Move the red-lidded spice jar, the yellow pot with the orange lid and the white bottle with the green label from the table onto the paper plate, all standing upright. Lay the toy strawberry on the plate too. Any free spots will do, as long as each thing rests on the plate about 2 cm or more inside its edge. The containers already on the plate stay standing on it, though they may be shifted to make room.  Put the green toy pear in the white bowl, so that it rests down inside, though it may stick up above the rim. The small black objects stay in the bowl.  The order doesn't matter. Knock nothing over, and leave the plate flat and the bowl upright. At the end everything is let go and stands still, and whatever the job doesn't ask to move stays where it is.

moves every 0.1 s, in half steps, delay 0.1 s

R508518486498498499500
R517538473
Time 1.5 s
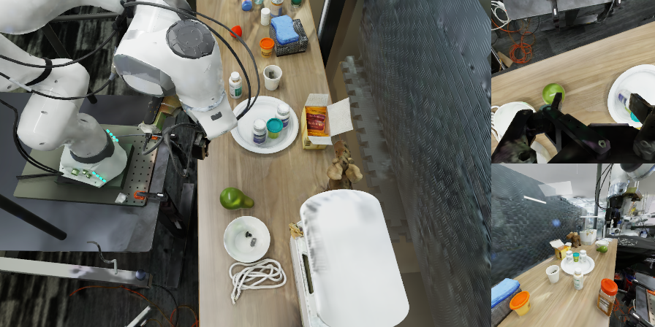C563 R483677362497599511525490596083e369593385

R528560456494496498500
R533574442491494498500
R533578438491494498500
R533578438490494500500
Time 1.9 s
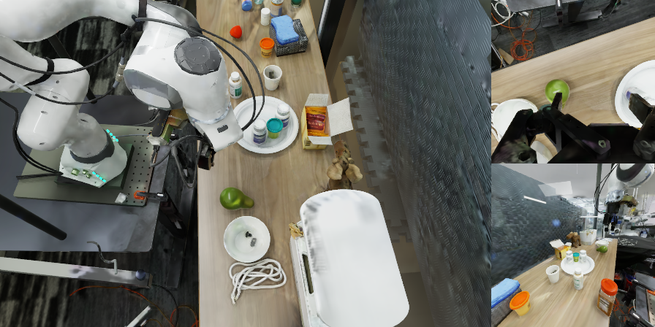C563 R486684357498600509524492597083e374593384

R533578438488492499500
R532574439490492497500
R524558451491492498500
R519552457493494500500
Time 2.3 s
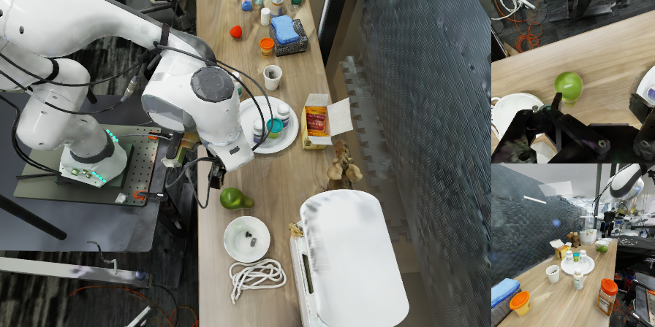C563 R491696350499600505522495597083e383592382

R516544462493494500500
R513538465494494498500
R512534467494494498500
R510528470494496498500
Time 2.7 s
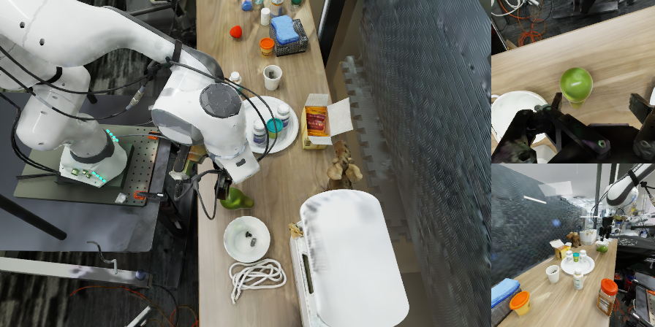C563 R493703346499600503520497598083e389592381

R506524475494496498500
R505520476494496498500
R504518478494496498500
R504518478496496499500
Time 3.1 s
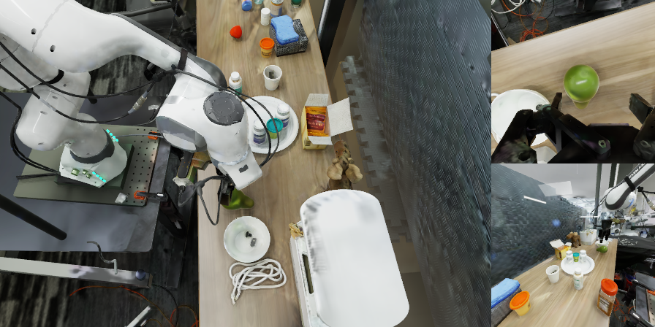C563 R495706344499600502520498598083e392593380

R504518478496496499500
R503514480496496499500
R501508481497496498500
R499504484
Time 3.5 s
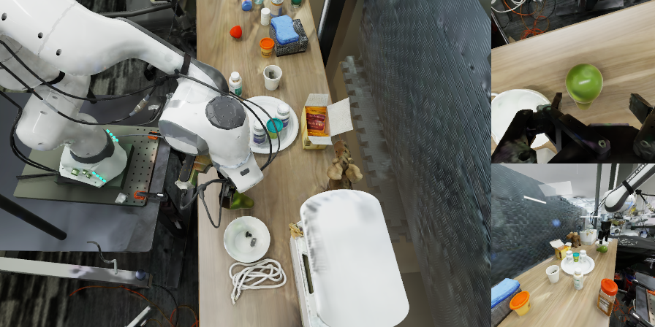C563 R495709343499600501520499598083e394593380

R498500486
R499500487
R498500489
R497500490
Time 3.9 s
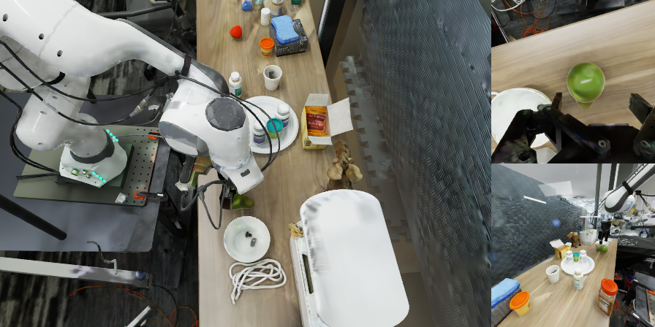C563 R496709342500600501519499598083e394593380

R498500493
R498500496
hold
hold
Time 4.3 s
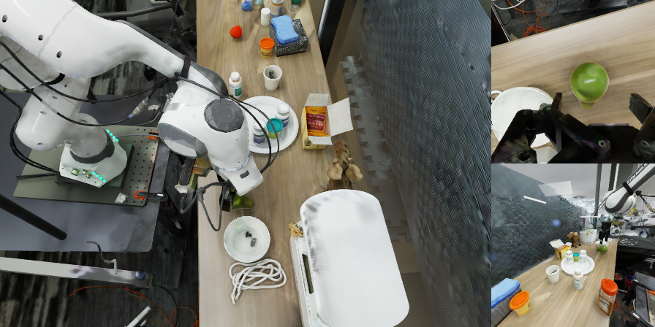C563 R496710341500600500518500598083e394593380

hold
R499520502500498500500
R498544499500496500500
R498568499
R500582497499496502500
R501580498
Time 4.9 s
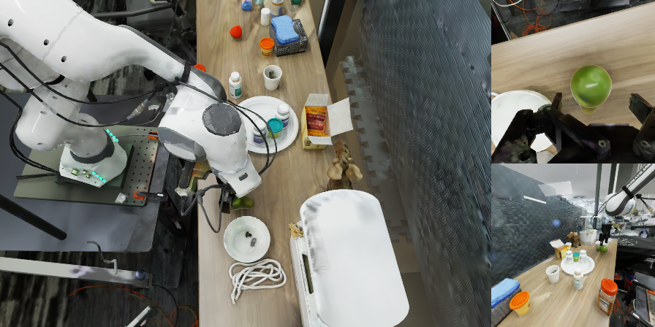C563 R495715341501600500516500599083e396593379

R506570499
R506544499
R507524500
R507508500
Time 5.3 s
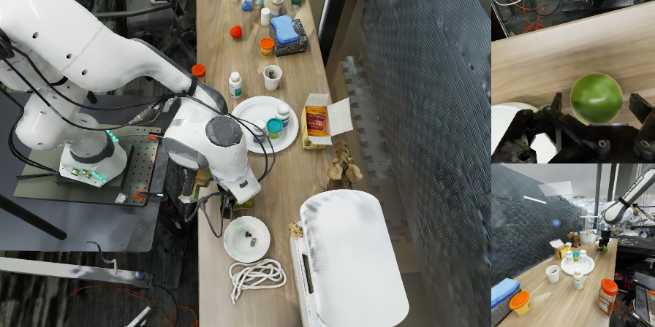C563 R494725341500600499515501599083e402595378

R506502502
R506500502503500500460
R506502502503500500460
R506502502503500500460
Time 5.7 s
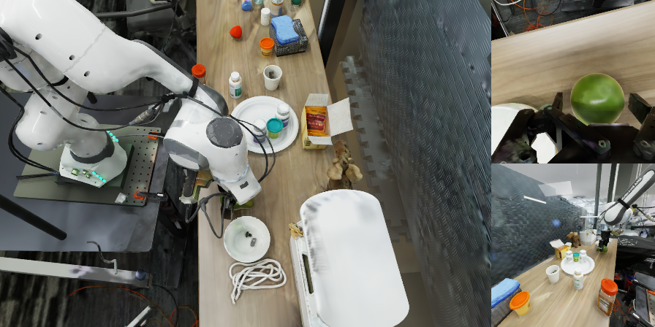C563 R495725341500600499515501599077e402595378

R506500502503502500460
R506502502503502500460
R503502502503502500460
R503482500502500501460
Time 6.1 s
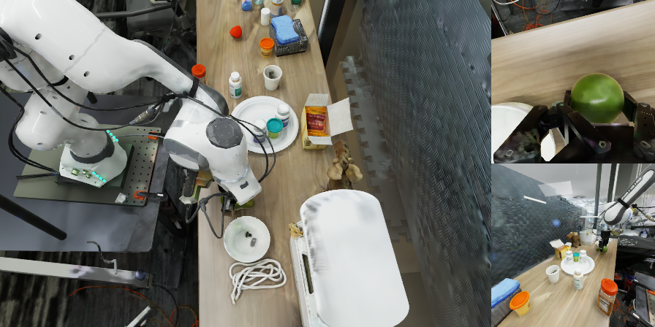C563 R495725341500600499515501599061e402595378

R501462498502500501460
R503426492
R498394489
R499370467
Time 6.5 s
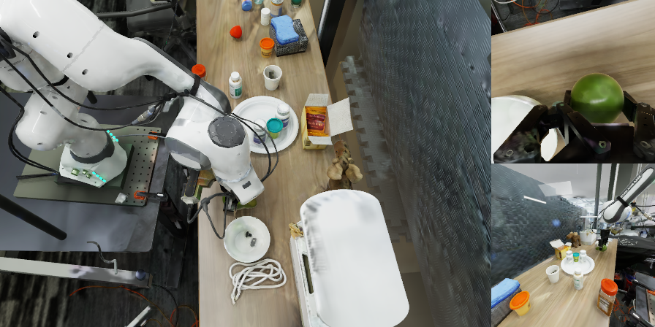C563 R497721340500600500515500599061e401595378

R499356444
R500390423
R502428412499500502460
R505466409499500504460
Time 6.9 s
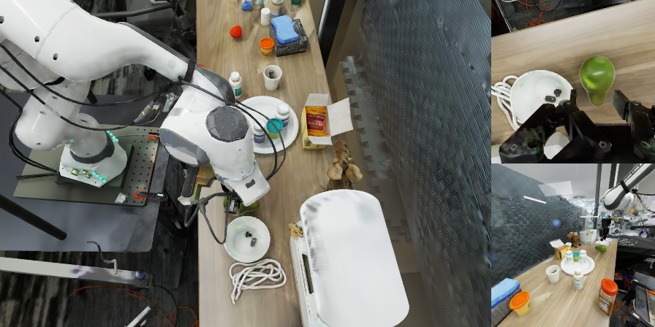C563 R499703332502600500515500599045e396594378

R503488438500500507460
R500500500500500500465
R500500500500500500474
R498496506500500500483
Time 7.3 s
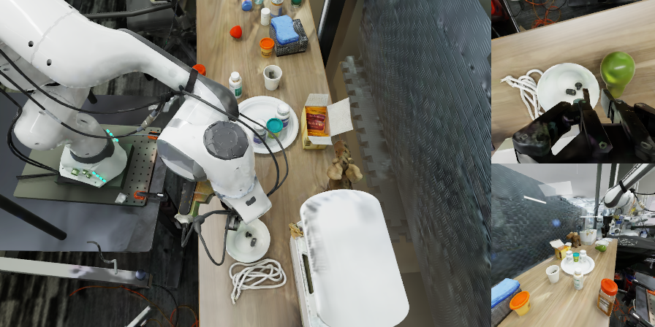C563 R500700322502600499515500599013e398594377

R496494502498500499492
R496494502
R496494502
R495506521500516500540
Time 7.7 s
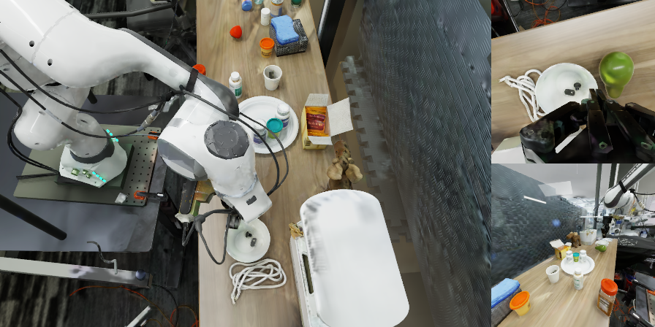C563 R500701323502600499515500599000e398594377

R494518538500530500540
R492528554502542501540
R493530560500544503540
R492526554499540502540
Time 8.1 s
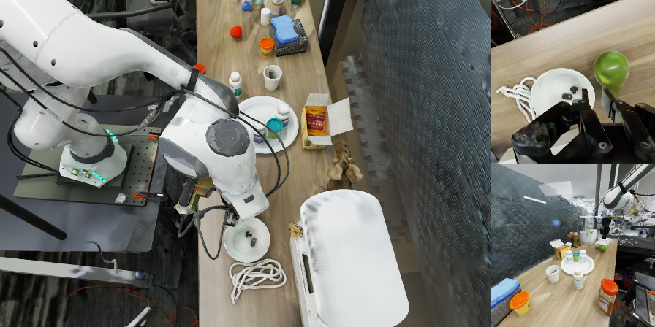C563 R499703326501600500527499596024e398594377

R492520544499536502540
R490516534497530500540
R489512529497524500539
R488510526497520500530
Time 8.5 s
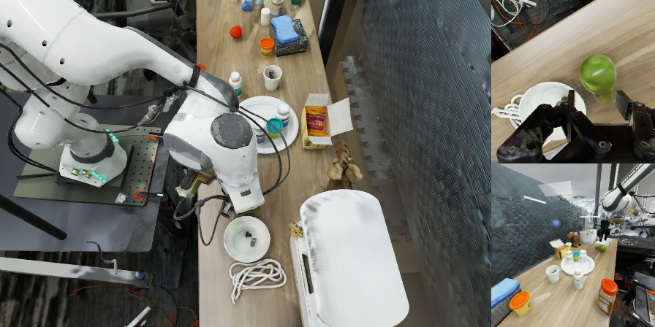C563 R499707332500600501543499590058e399594378

R489508524497518500522
R491506526497518500513
R491506526497518500505
R491504523497514500500
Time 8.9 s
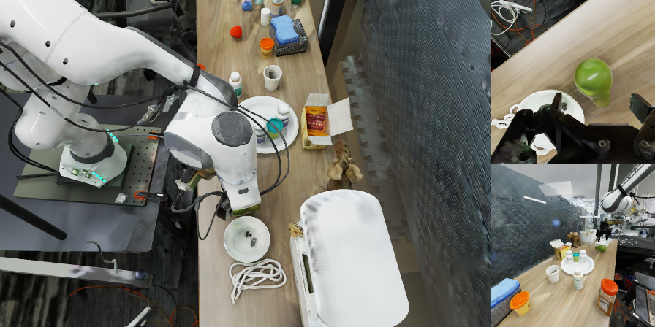C563 R499709335500600501550499587084e399594378

R490500517496510499500
R491498513496506499500
R490496510496504499500
R490496510
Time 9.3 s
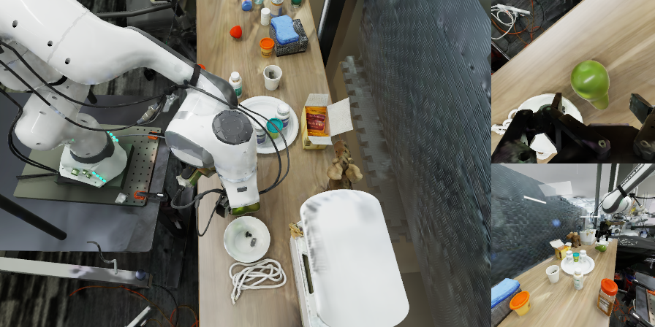C563 R499710336500600502553499585084e399594378

R490496510
R491494508
R492494504
R494496501
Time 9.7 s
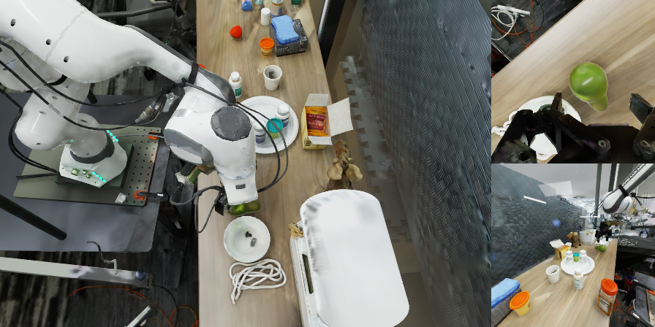C563 R498709337500600501554499584084e398594379

hold
hold
hold
hold
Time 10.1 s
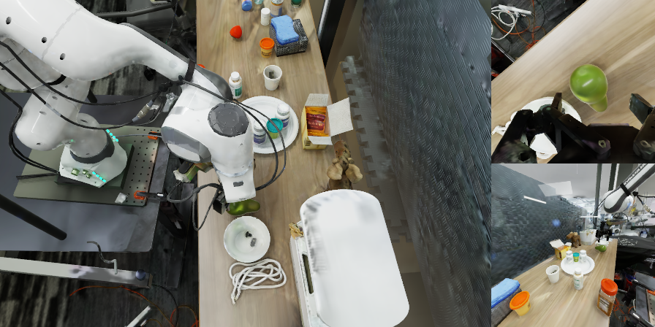C563 R498709337500600500554500584084e397594379

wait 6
R502526497
R502550497
R502572497
R501586498
R501580498
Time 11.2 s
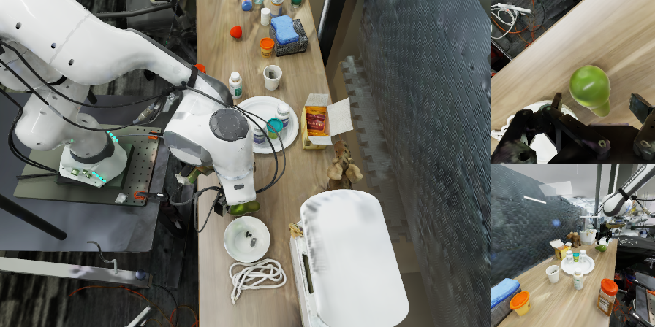C563 R498713337501600499554500584084e399594378

R501570498
R501544498
R501522498
R501506498
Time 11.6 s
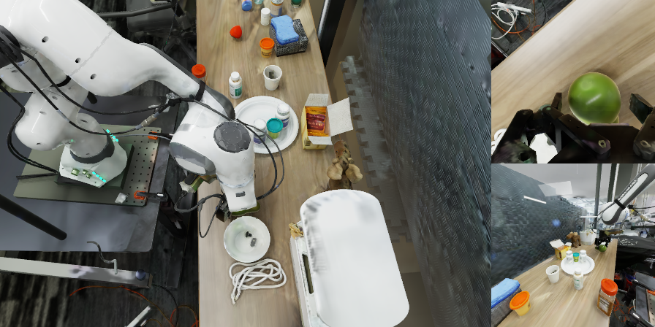C563 R498724337500600498554502584084e405596377

hold
R502498501504502498460
R502500501504502498460
R502500501503500500460
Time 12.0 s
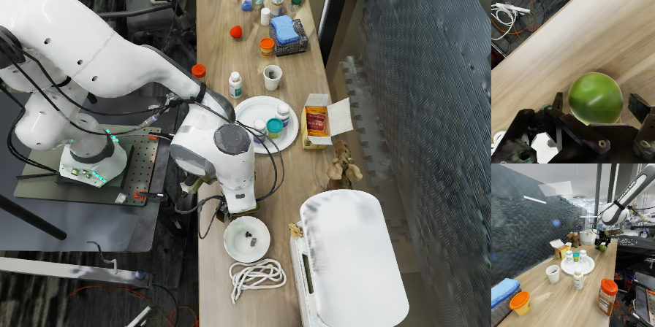C563 R498725337500600499555501584077e406596377

R500500500502498501460
R499500502502498501460
R497502500502500501460
R497480500500500500460
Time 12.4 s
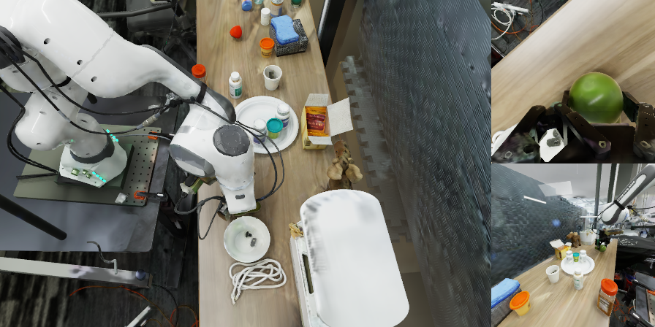C563 R498725337501600500554500584065e406596377

R497460500499500502460
R499422494499498502490
R497388490500496503490
R499370472499480502490
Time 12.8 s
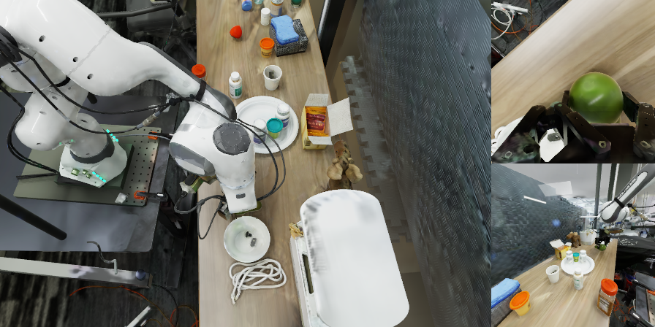C563 R499723337501600500554499584064e405596377

R496364455499464502490
R498396432498456503490
R500430416498454503490
R502464427496462505490
